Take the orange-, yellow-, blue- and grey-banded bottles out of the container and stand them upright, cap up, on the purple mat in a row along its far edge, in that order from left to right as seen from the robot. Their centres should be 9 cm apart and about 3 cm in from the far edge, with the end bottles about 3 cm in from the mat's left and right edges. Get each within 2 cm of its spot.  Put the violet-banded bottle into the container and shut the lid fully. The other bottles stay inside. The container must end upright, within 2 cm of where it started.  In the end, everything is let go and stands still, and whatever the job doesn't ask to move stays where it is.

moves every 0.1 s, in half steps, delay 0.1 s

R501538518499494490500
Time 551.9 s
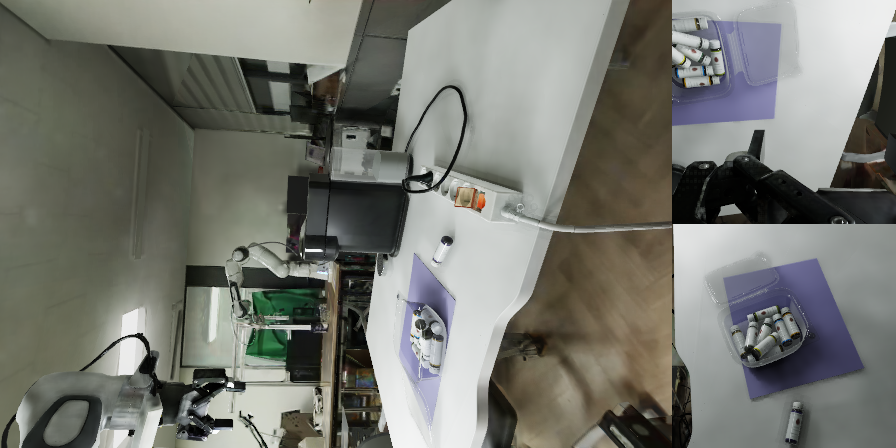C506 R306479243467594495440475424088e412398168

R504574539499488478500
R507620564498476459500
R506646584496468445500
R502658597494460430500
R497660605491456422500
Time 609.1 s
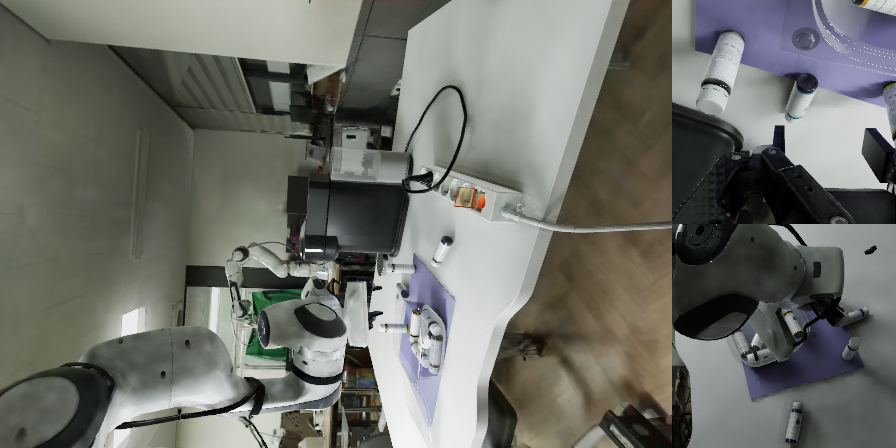C506 R292556302454584528467513407061e385434233

R551490439518438430500e480434430
R543502442520434434500
R536512447523432437460
R531514454525432437460
R528520462531432440460
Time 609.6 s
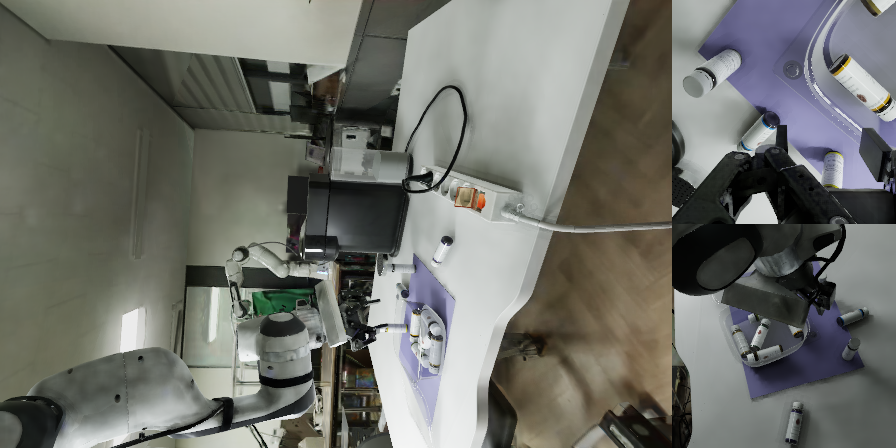C506 R300559290484595526520529406043e380425223

R523522467535432442460
R514528476538434445462
R507536479542436448472
R495540491541444455482
R484548502538452461491
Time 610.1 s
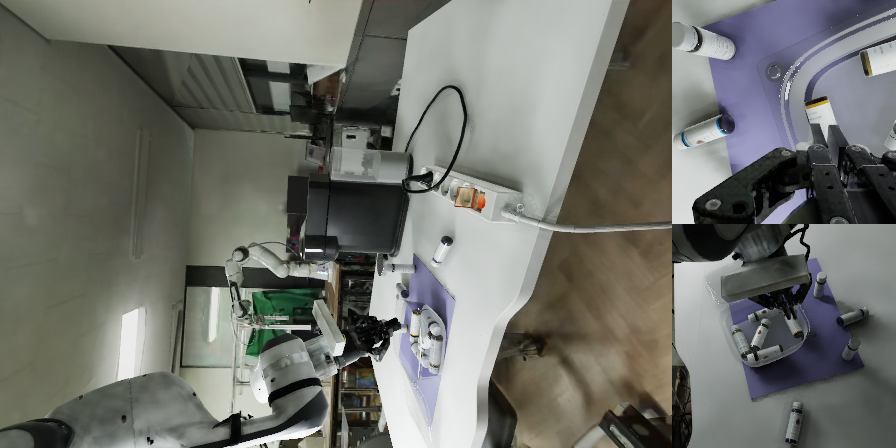C506 R304566285501590544563534430000e371425218

R481536507526470475500e435532476
R478522513514484488500e454526485
R478508515507494497500
R480498515504496501500
R482496512
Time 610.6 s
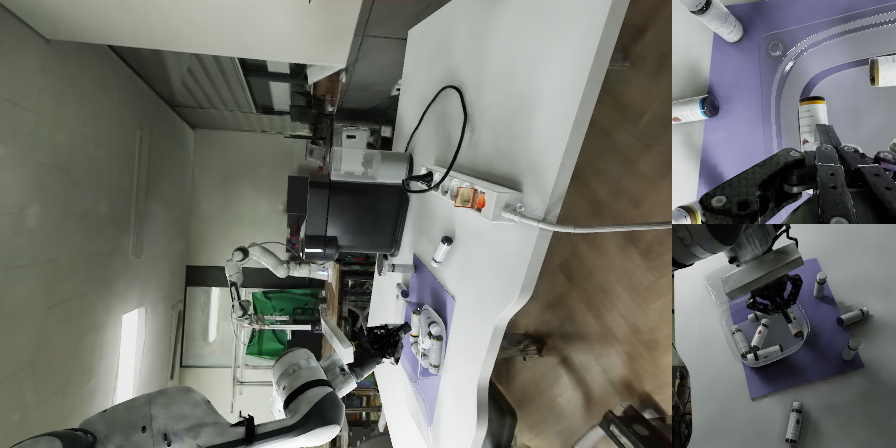C506 R303571285505585553574532441000e363429214

R483496508
R484500502
R486502498
R490504499
R496504499
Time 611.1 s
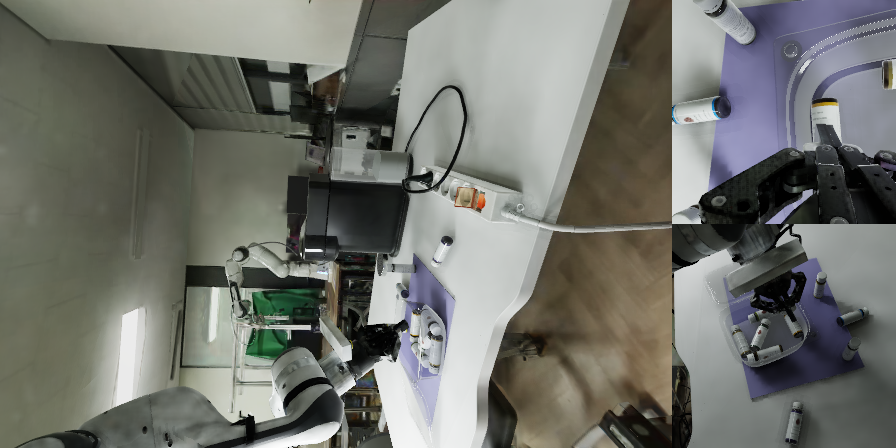C506 R301570286504584554575534443000e362429214

hold
hold
hold
hold
hold
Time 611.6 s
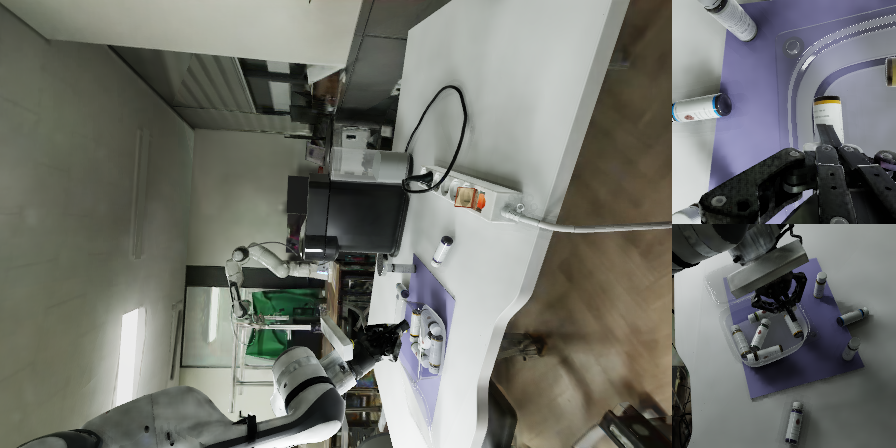C506 R301571286504584554575534443000e362430214

R502512498500500498500
R502526498498500498500
R502524498
R500518500
R502516500
R502516500
R513516492499502496500
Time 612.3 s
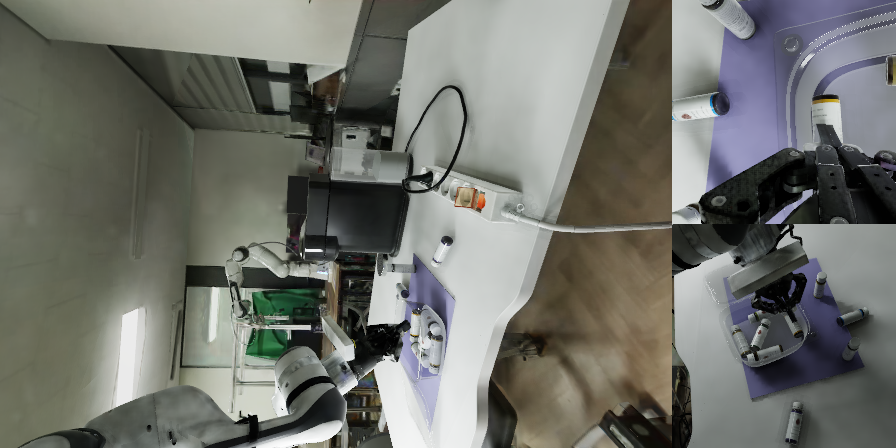C506 R301571286504584554575533443000e362430214

R527516484497502495500
R538518475495502493500
R547520468495502493500
R558520462493504491500
R565518457493504491500
R569518454491504491500
R571516454491504491500
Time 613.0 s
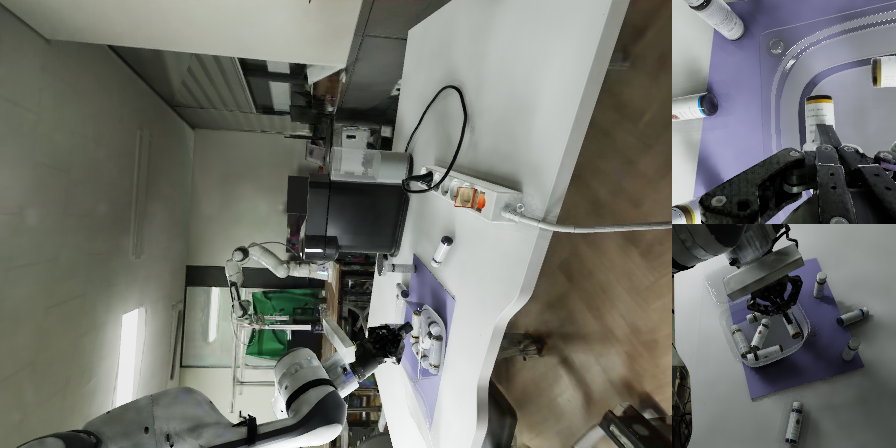C506 R305572284505585553575531442000e362429214

R560514460493504491500
R549512469495504493500
R538510475495504495500
R531508480497504495500
R527504484
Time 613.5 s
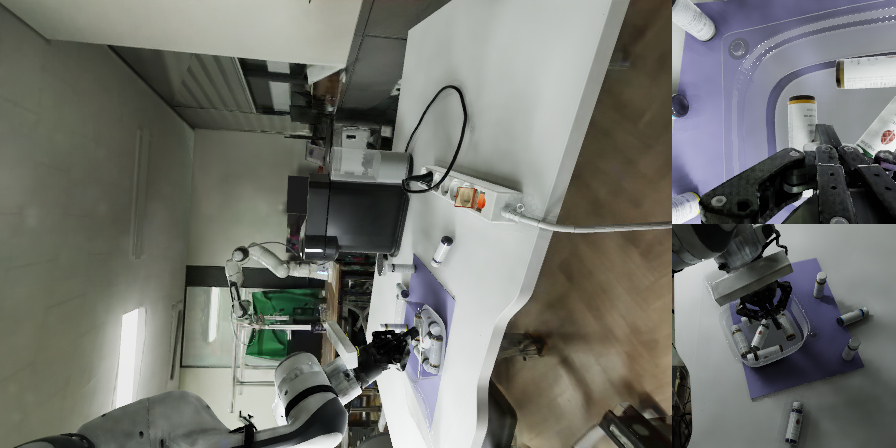C506 R309574281508586551576528441000e364427213

R522502485
R516470490500504500500
R509438495503502505500
R497446506506498503532
R486460514508492501532
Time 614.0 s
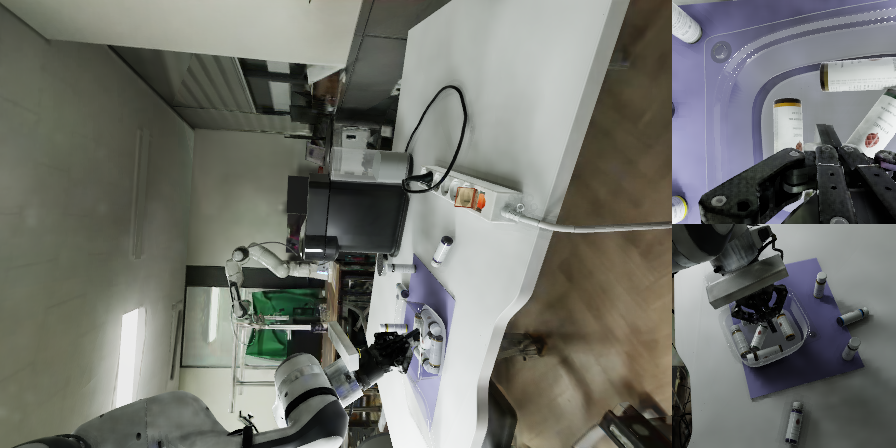C506 R311572280508586551575528440004e364426213

R479482519508488499528
R476498525508486497519
R476500523508488499510
R477500521506492499500
R479500519506494501500
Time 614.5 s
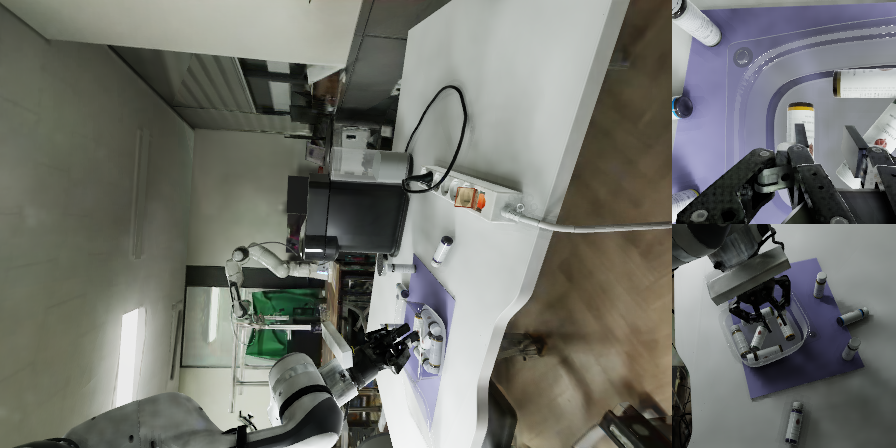C506 R310571281507585553578528445032e365425212

R481498517506496501500
R482496515506496501500
R482496515
R484496512
R489498506
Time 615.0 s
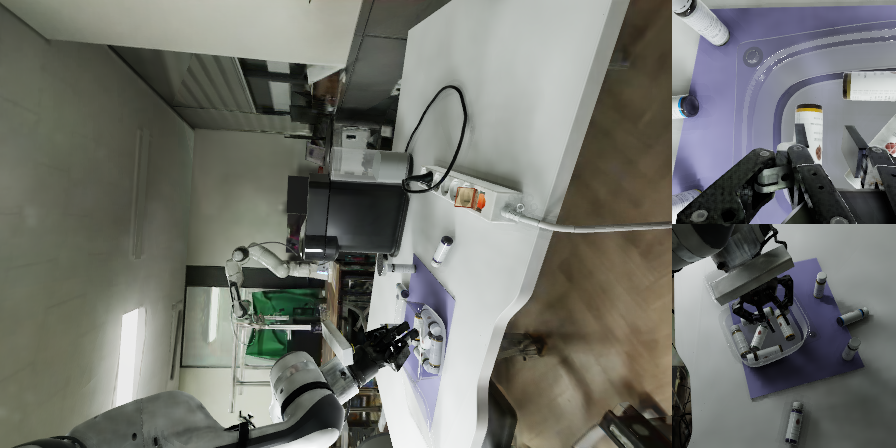C506 R309570283506584554580529447032e364426212

R493500503
hold
hold
hold
R504498501
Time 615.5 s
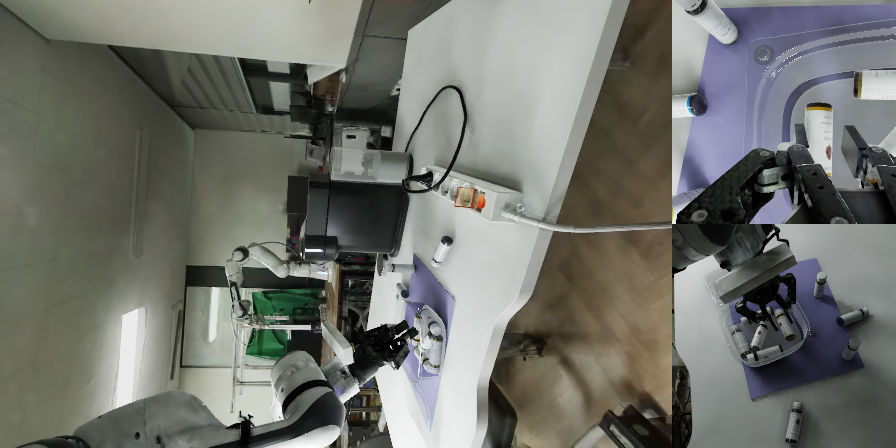C506 R307571284505583555579530447032e363427212

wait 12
R494508497
R490516497498498500500
R488526498
R486534500
R483536504
R481534505498498500500
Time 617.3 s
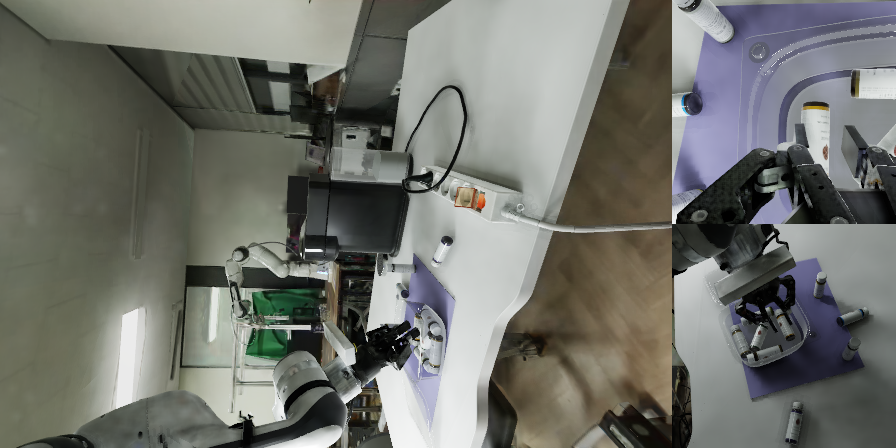C506 R308573283506584555580529447032e363428213

R481528507498498500493
R483524506498500500493
R485518506498500500495
R490518501
R490516501
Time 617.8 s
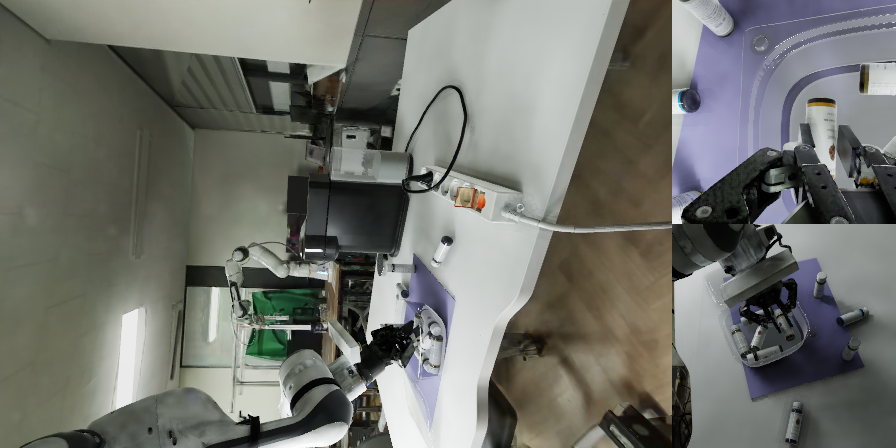C506 R307575284506583555580529447025e361430214

R490514501
R490514501
R492512501
R494508501
R498504502
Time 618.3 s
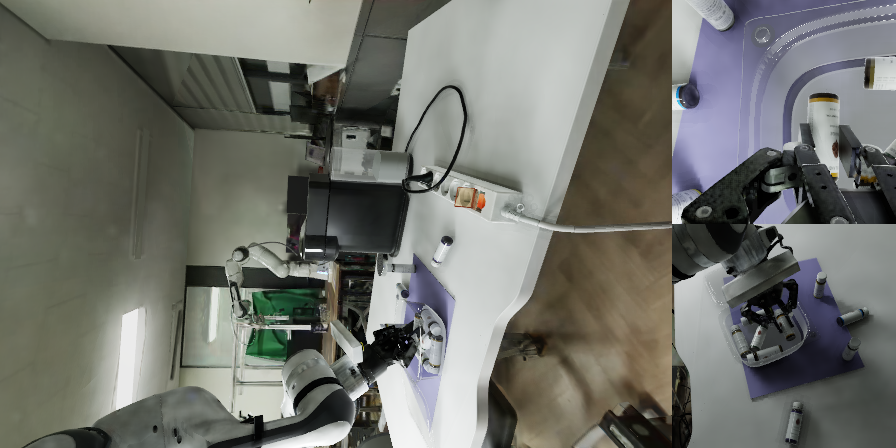C506 R305576284506584555580529447025e361431214

hold
R502504498
R502504498
R502504498
R502502498
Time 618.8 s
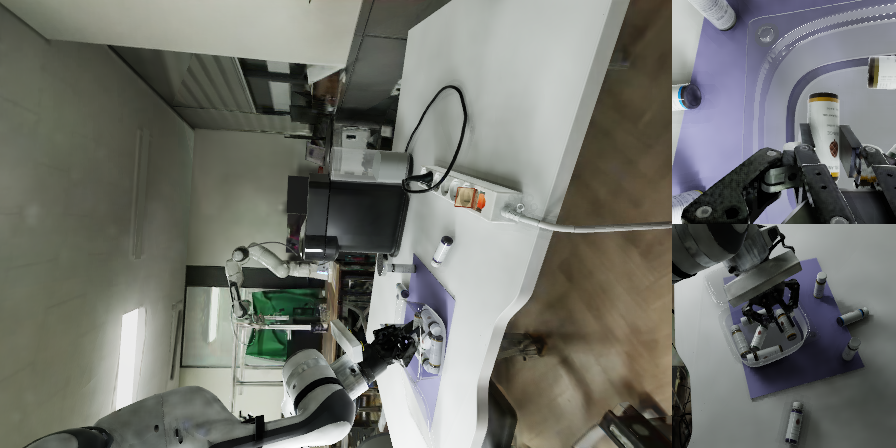C506 R305576284506584554580529447025e361432215

R502502498
R502502498
R502502498
R502502498
R502502498
R502502498
R502502498
R502502498
R502502498
R502502498
R502502498
R502502498
R502502498500500500476
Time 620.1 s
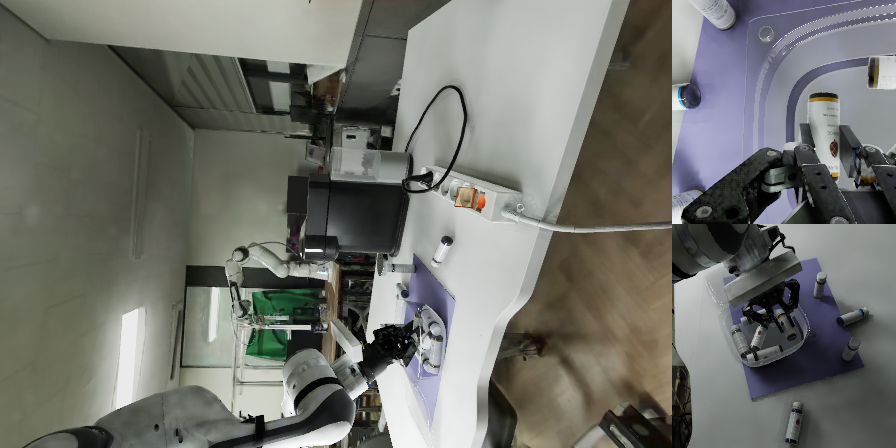C506 R305576284506584554580528447025e361431215

R502502498500500500476
R502502498500500500478
R502502498500500500478
R502502498500500500478
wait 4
R509476493
R516452490502500502490
R522424485503500505490
R527398482505502507490
R505372477509516524490
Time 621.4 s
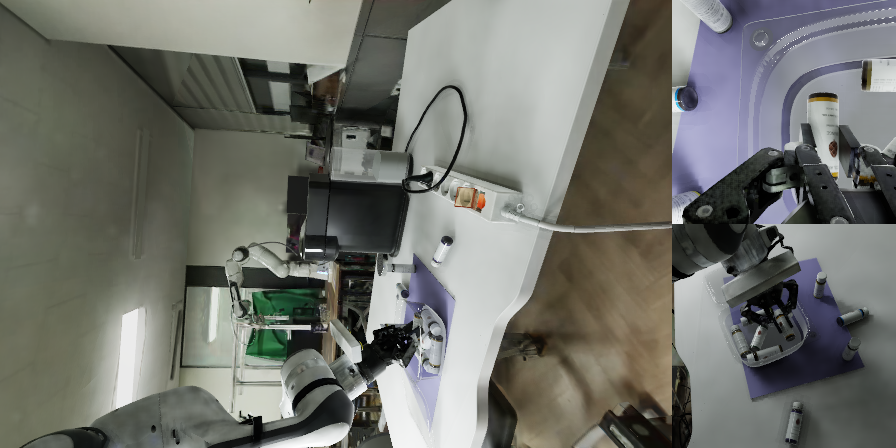C506 R307574284506584554580529447023e363429213

R486358474510532540490
R454372471512548556490
R432394470512558567490
R419420470514562571490
R413440475516564573490
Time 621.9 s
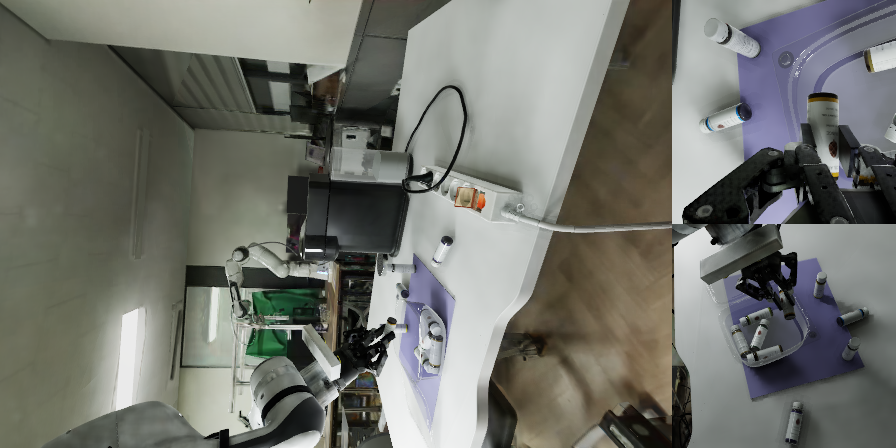C506 R299557281497582558549552430023e367421207

R410452483515562575490
R406456494517562577490
R407462502517562577490
R406468508519562578490
R406476508517560577490
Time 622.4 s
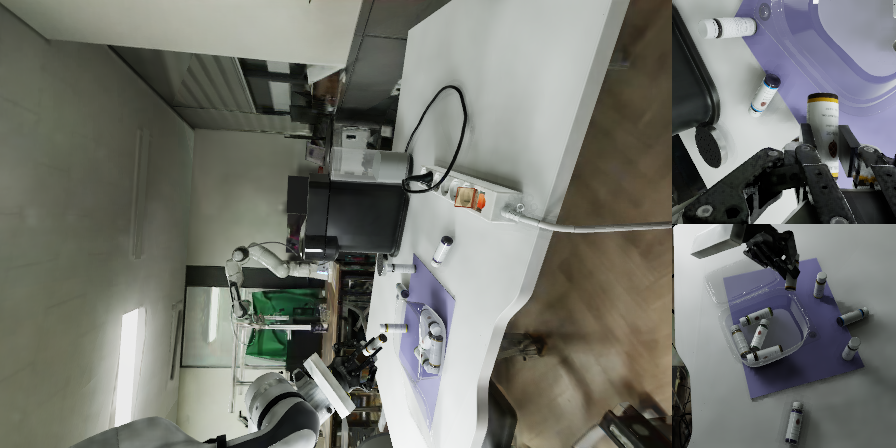C506 R285554276487574566490565425023e363422204

R402478506517560579490
R400484506517558579490
R398486503516558581490
R396494503516558581490
R395502501514558583490
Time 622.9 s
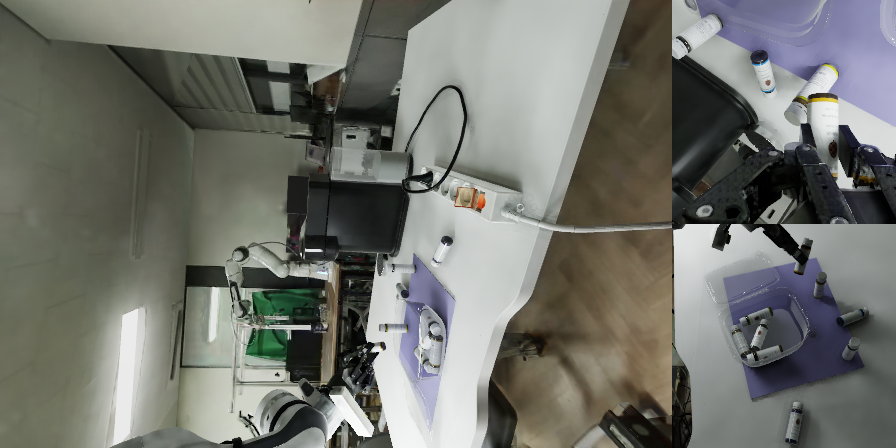C506 R271556275484563576435551444023e354429202

R401520500514556583490
R409536499512556583490
R432558498513552579490
R448574498511550574490
R459548502512532554490
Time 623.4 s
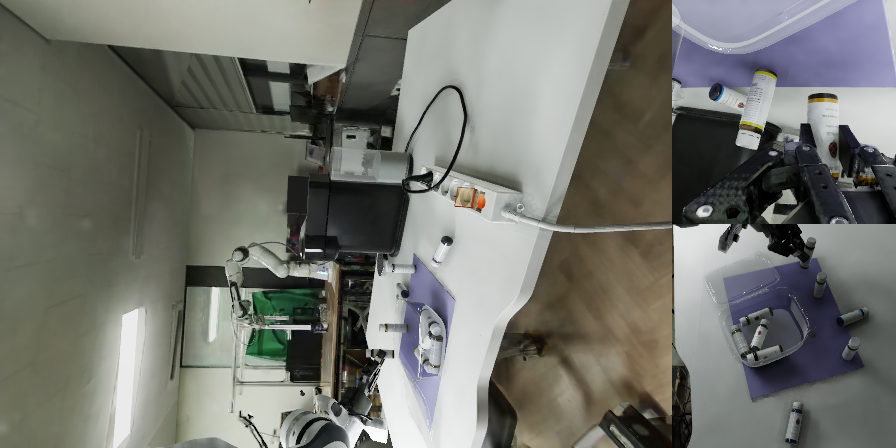C506 R262568272489555583403514478023e345441201

R462516509511516534490
R462488509509504522490
R467488507506498515490
R469488506504496511490
R471488506505496509490
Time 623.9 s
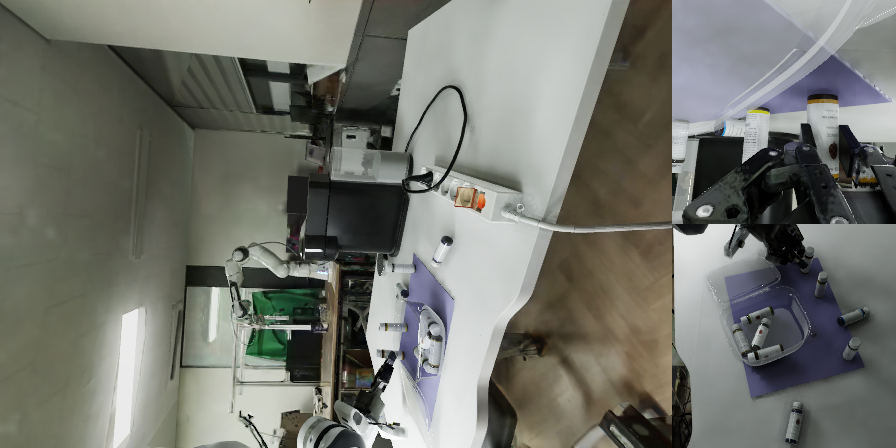C506 R261571272491551586401503487023e341447201

R471488504505496509490
R471488504505496509490
R479486503503496507490
R490486503501498504490
R475484508501498506490
R460484512503498508490
R462486513503498508490
R464488511503498508490
R469492506501498506490
R473498504501498506490
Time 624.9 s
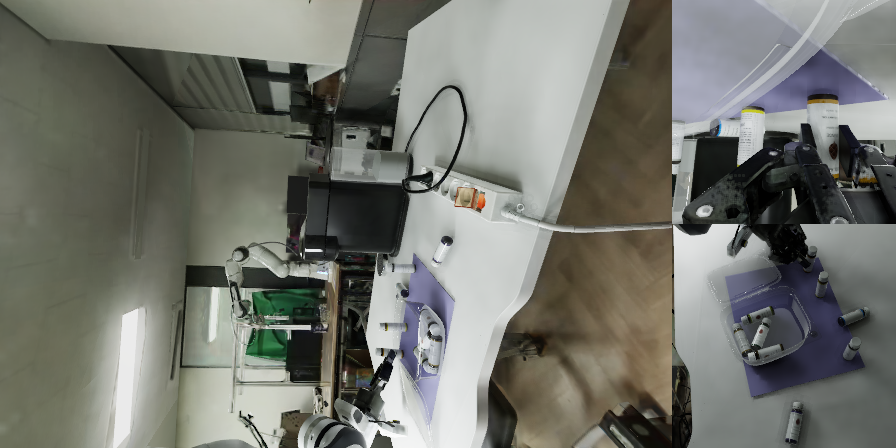C506 R259571273491550586401502488023e341448201

R475498502
R475500502
R475500502501498504538
R475498502501498504538
R475498502501498504537
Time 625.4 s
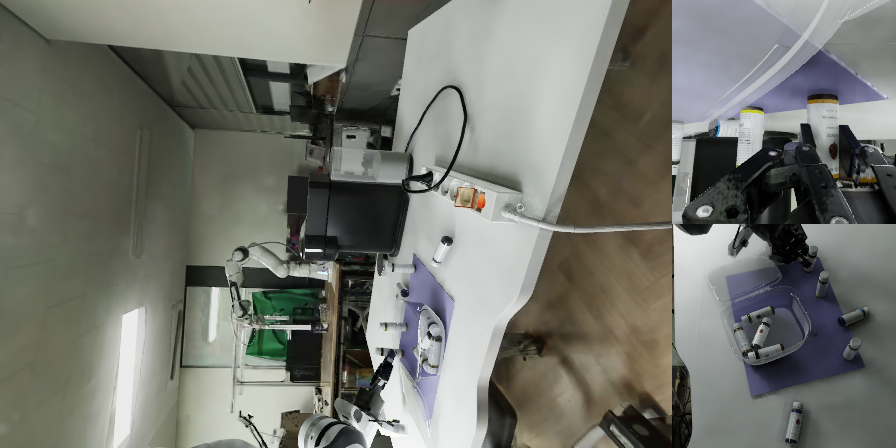C506 R259572273491550586401502488033e341449201

R475492502501498504527
R479470491501496506519
R487452480501494504509
R497436467502494502500
R504422456502492502500
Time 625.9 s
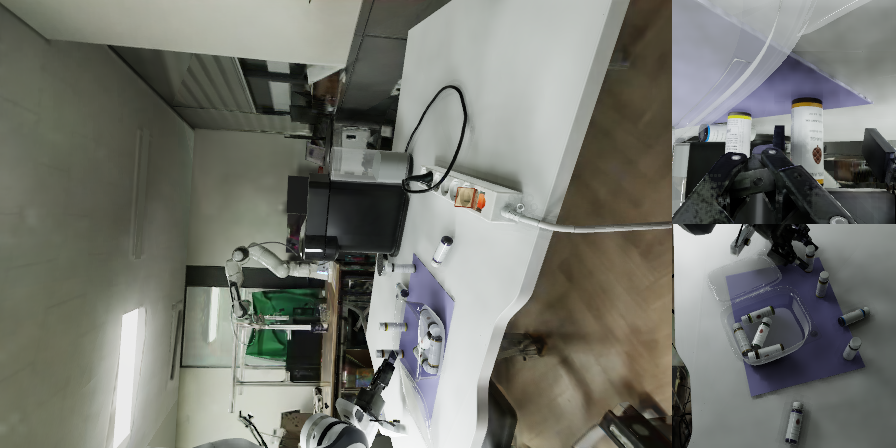C506 R255571273489551585401499487061e341449201

R517392452502492498500
R527366453501494496500
R542356476500488474500
R555358498499482453500
R565386524493476438500
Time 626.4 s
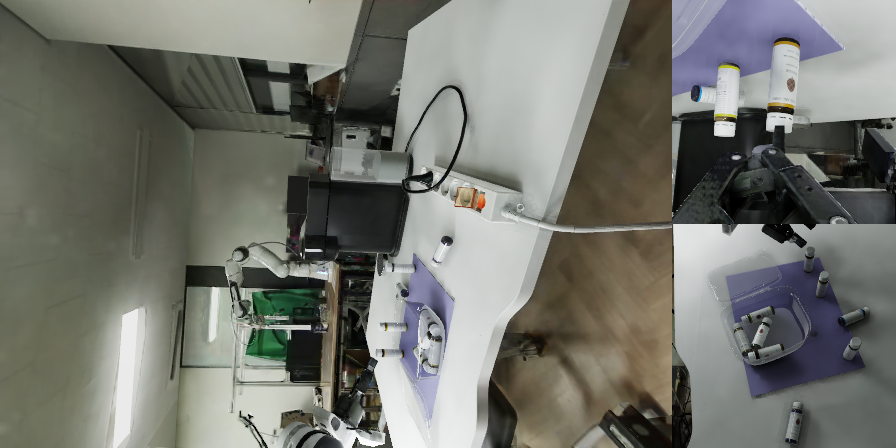C506 R254553268487551585402506482061e345439199

R571414543488474432500
R572444557482474431500
R570462563476474432500
R563478566467474437500
R555482569460474442500
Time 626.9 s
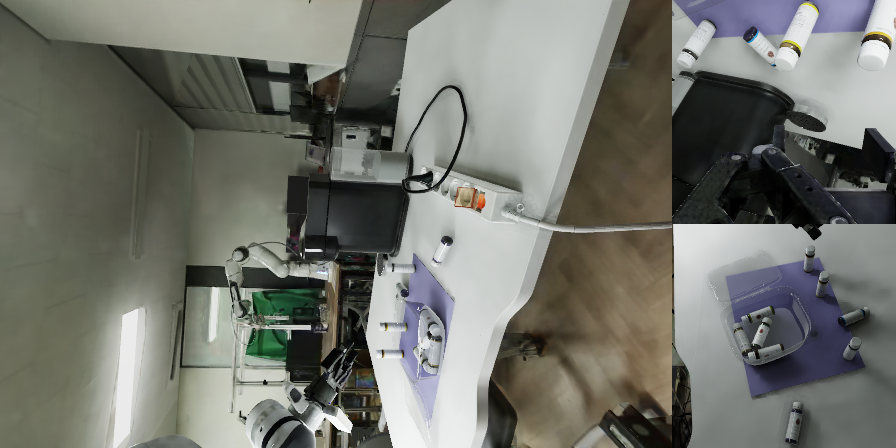C506 R264543280500564577416542465061e354430204

R546490575452472453500
R539496578445472462500
R535510580439470477500
R529524579435470488500
R525538576435470503500
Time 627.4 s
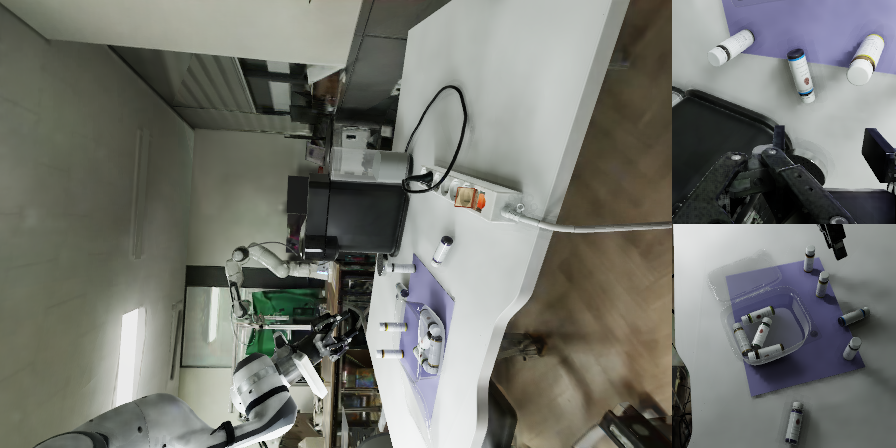C506 R274543298506589546435538435061e364434218

R520546574436468511500
R514564571439468519500
R510578568440468526500
R505610551457476518500
R499634534474484510500
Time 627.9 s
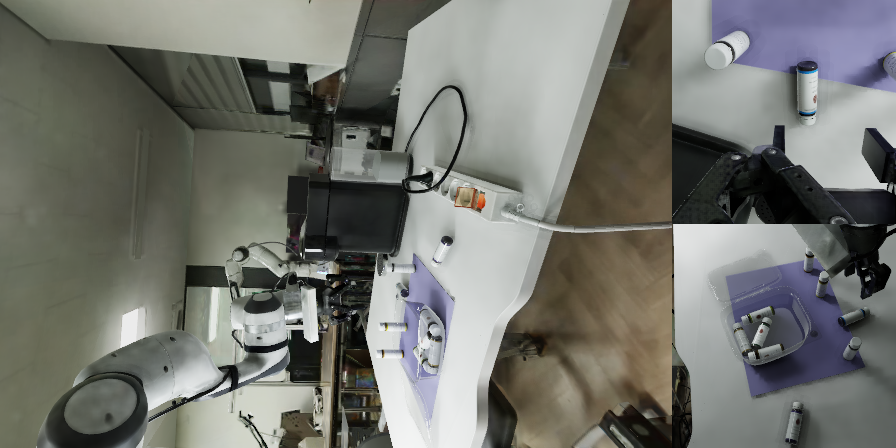C506 R280553312490599514444506417061e372444233

R487608508488490502500
R473566488494494499500
R472522484
R477494489
R485486490503494496500
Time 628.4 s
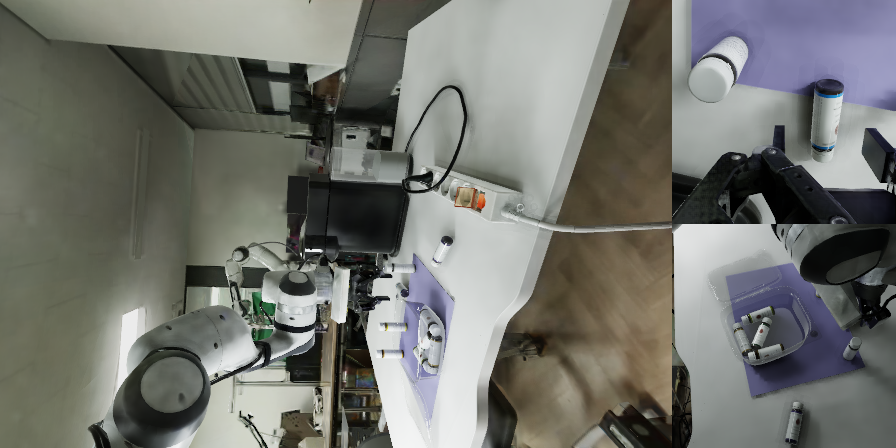C506 R279568315487599508445499416061e372458240

R492490489501496496500
R500496488501496496500
R506498489499496496500
R509498493
R508498497e493490493
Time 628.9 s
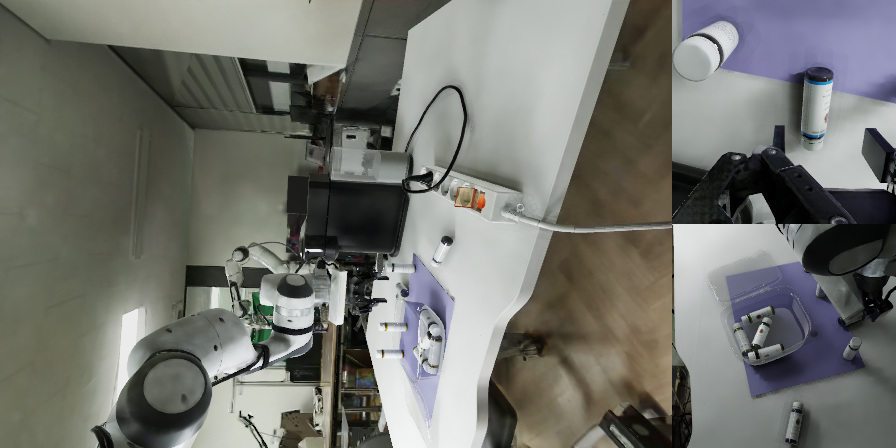C506 R277567314487599508447500415061e371457239

R506496499e495490493
R506496499
R504496499
R504498499
R505502497
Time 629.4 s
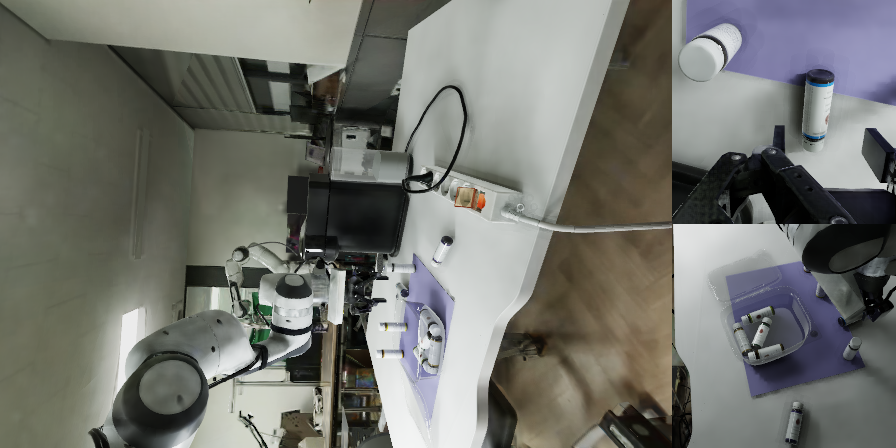C506 R278566314488599508448500415061e371457239

R505502497
R503504496
R503502496
hold
hold
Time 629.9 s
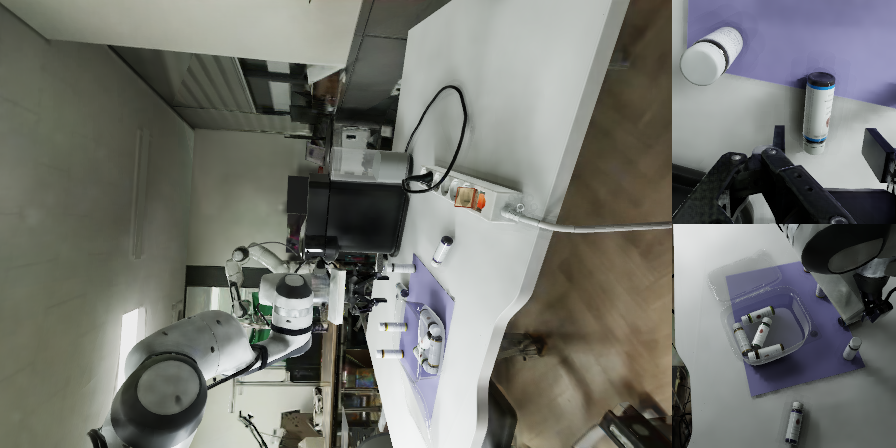C506 R278566314488599507448500415061e371457238

hold
hold
hold
hold
hold
R494524501500502500488
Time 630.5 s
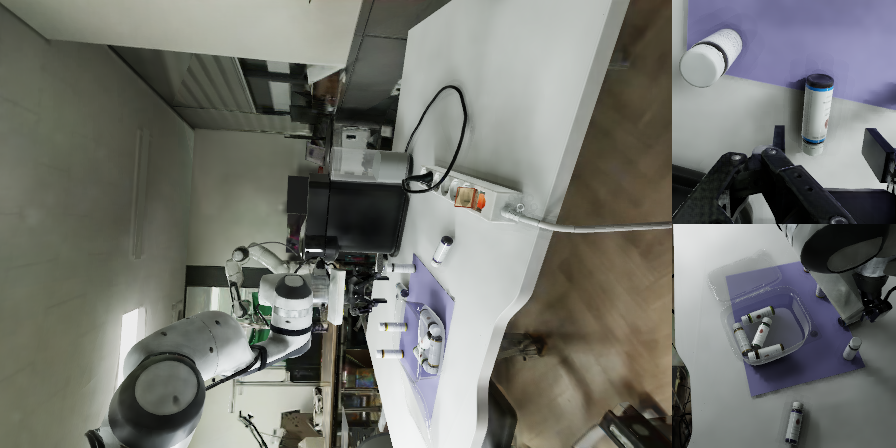C506 R278566313489599507448500415061e370457238

R490546503498504500488
R488560502498504500491
R483568506
R480568511
R478564515500506502500
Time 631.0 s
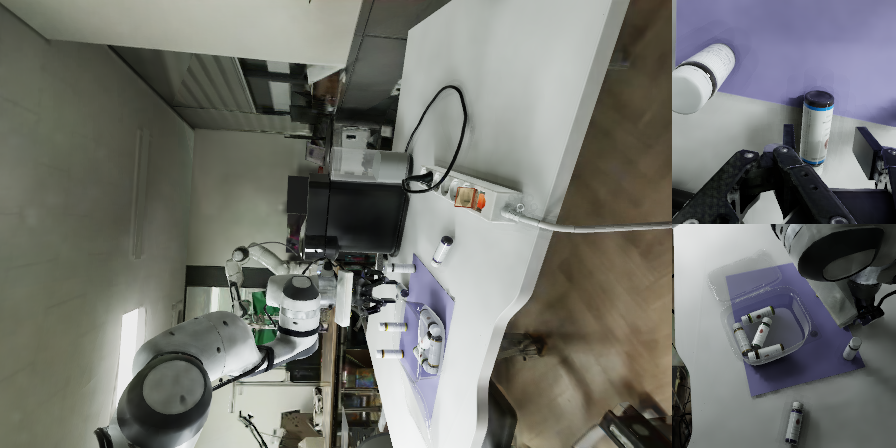C506 R280573311490599506448500415049e370459239

R479548517500506502500
R477532519
R479520519
R481512517
R484512516502504502460
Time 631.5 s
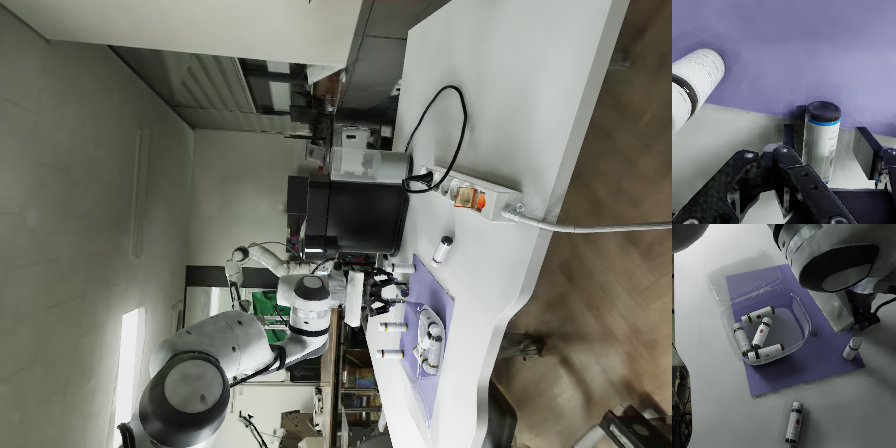C506 R279578312490599505447499415049e368464239

R484512514502504502460
R486510512502504502460
R490504515502504502465
R495502518502504500474e496516499
R497502518502504500477
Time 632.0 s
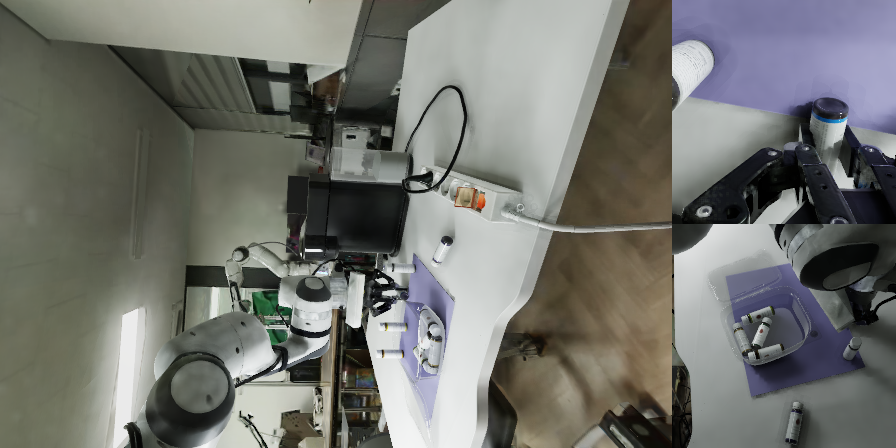C506 R277579312489599505447499415024e367465239

R500502516502504500477
R500502514502504500477
R500502514
R500502514
R500502514
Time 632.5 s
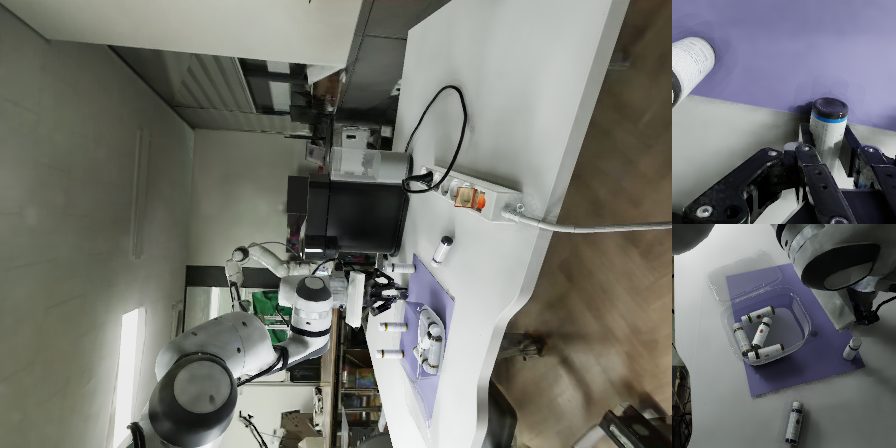C506 R277579312490599505446499416024e367466239

R502502512
R503478510502500502490
R503454510504500503490
R503422510506498503490
R503390508508496503490
R509358505506498503490
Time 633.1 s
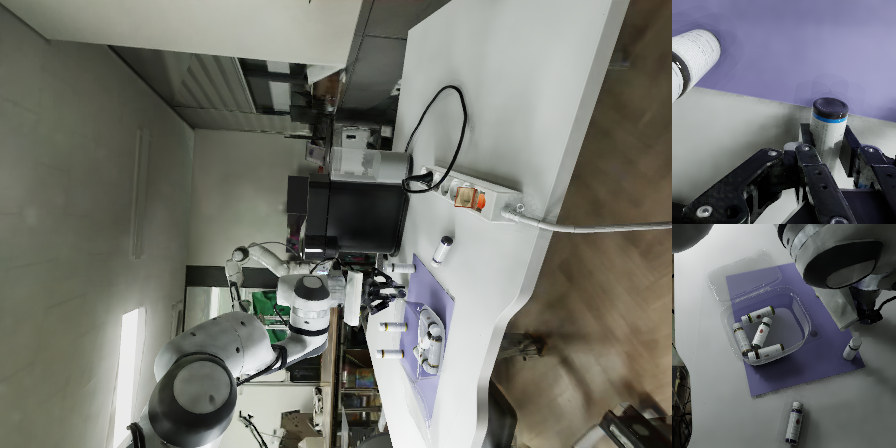C506 R275574314488599507446500416024e368463238

R519342497502502500490
R545348495496530497490
R567360496493558495490
R585392498491578495490
R598422504493586493490e525404465
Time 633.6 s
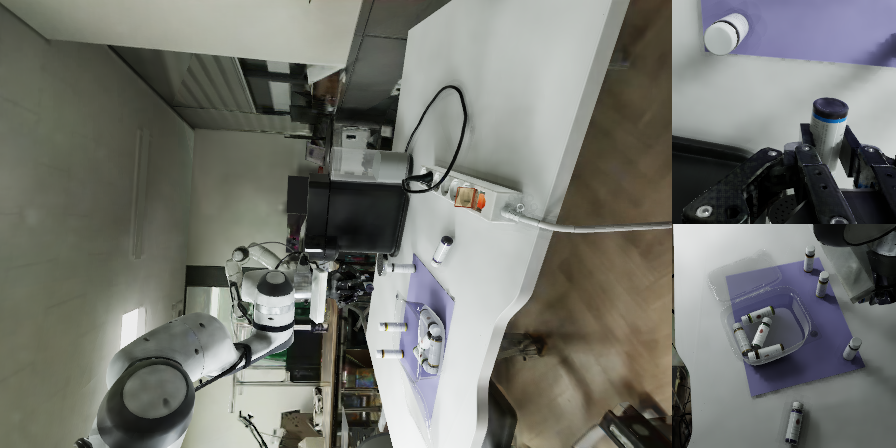C506 R278551318489599510429499430024e370451236

R604450507493590491490e517420468
R604468507496592489490
R596478504497594490490
R589484503497594492490
R585490500499596492490
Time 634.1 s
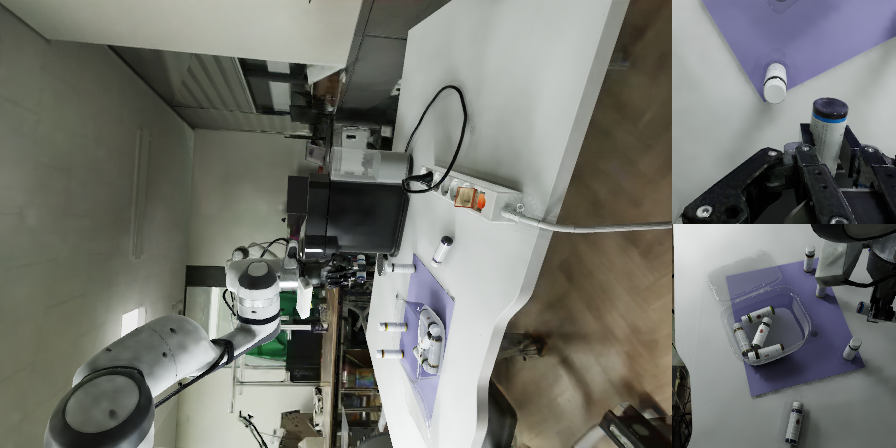C506 R293547323499599510402501481024e371444233

R585494502499596492490
R581500502501596494490
R579504501501594494490
R575510499501594496490
R573516499501596496490
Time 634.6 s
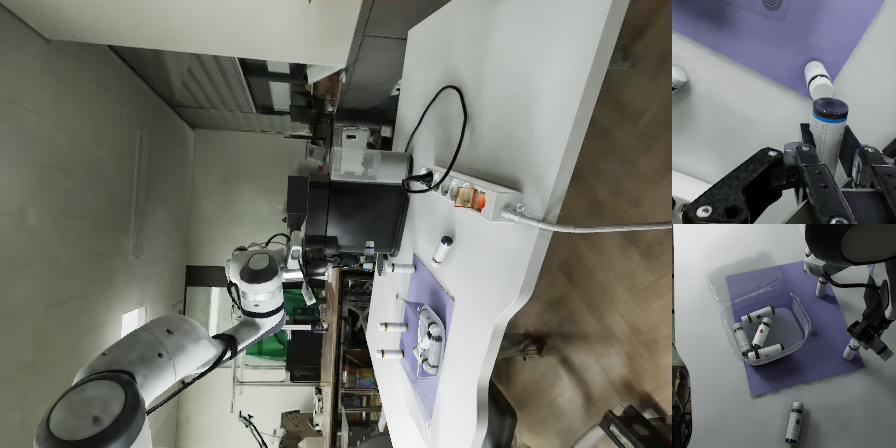C506 R305551327508599509409503540024e370444233

R567526500503596496490
R563536501502596498490
R555550500502596498490
R550560501502596500490
R540572502504596503490
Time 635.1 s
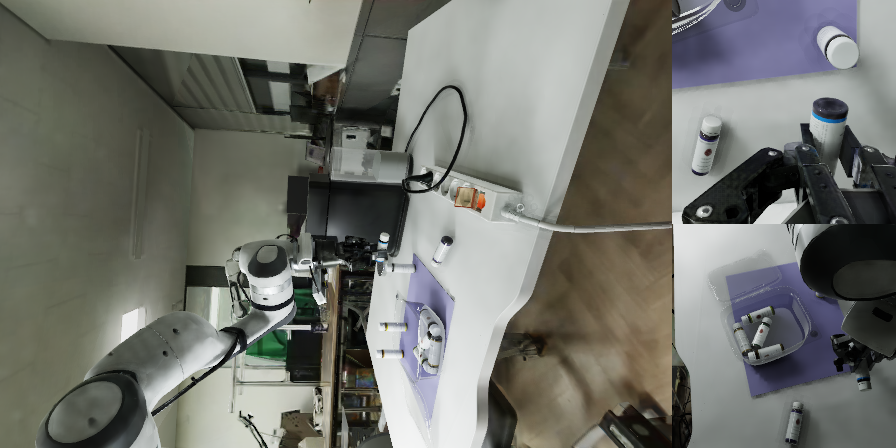C506 R316558329513599505448503586024e368447233

R529580506506594503490e479546507
R517582509507584505490e476552509
R507584509507574505490
R501558510505550505490
R499530510504530503490
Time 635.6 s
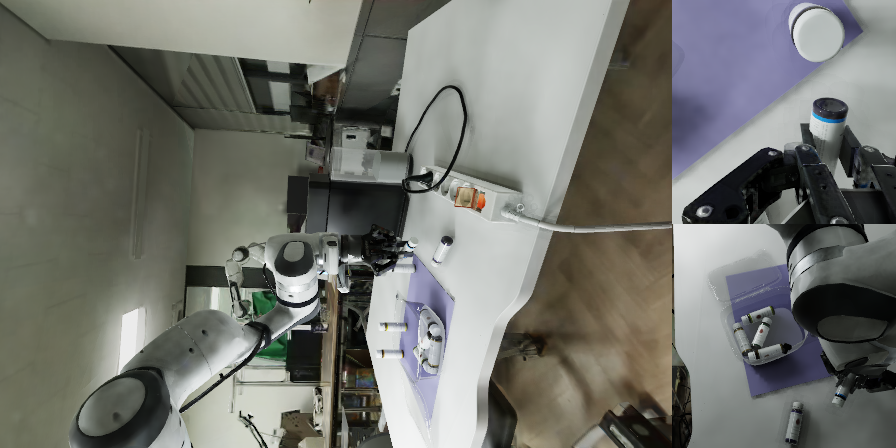C506 R320574328513599500496500600024e365454234

R500506512504516503490
R500494512502508502490
R503490508502506502490
R503494507
R506496503
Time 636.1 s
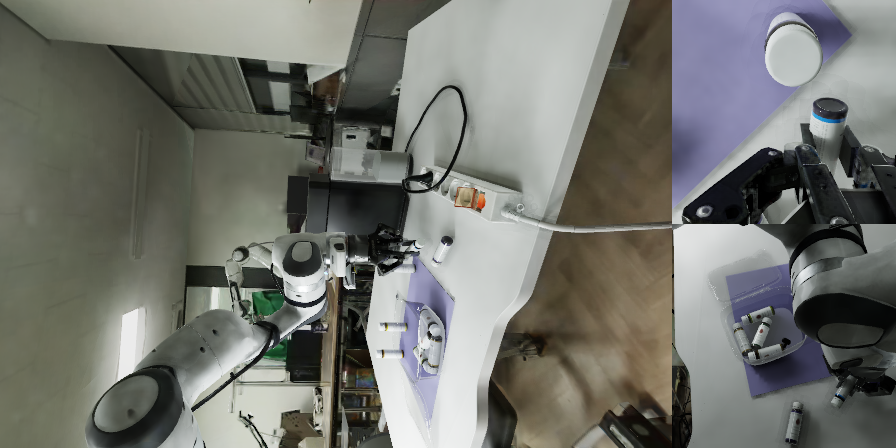C506 R320575329513599501502498600024e364457234

R504498501
hold
hold
hold
hold
hold
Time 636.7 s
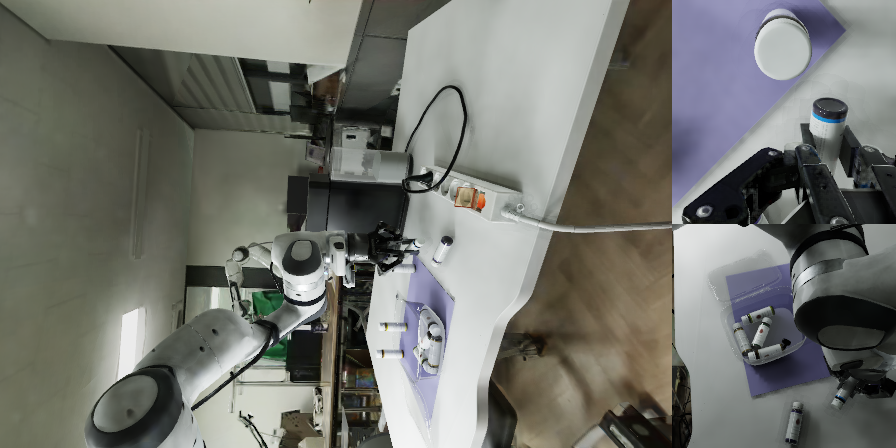C506 R320575330513599501503498600024e364457235

hold
R499500496
R499500496
R499508496
R499518496
R500524498
R502530498498498500490
R502526500
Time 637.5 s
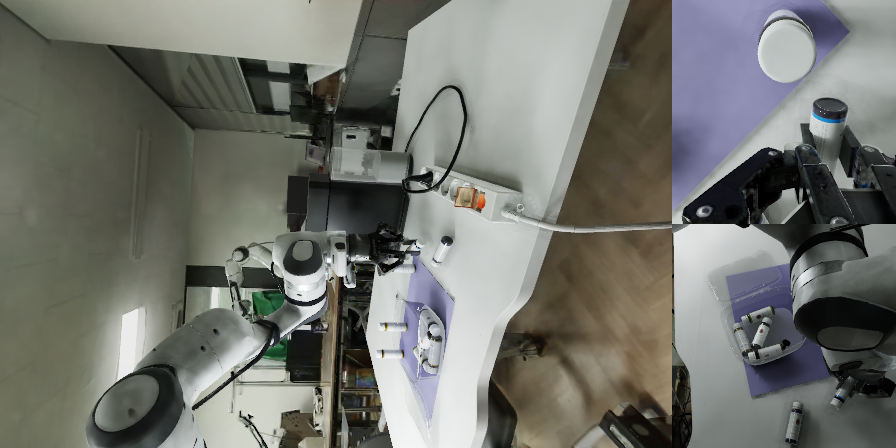C506 R320577329513599500503500600024e364458235

R499522504
R497514506
R495510507
R495508509502498500531
R497506510502498500531
